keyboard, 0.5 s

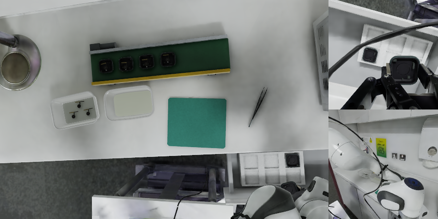R 250 870 -265, 1 100 -2, -95 0 -32, 47. Camera 917, -17 99 -1, 99 17 0

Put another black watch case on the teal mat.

> a118 r21 w84 q29 x40
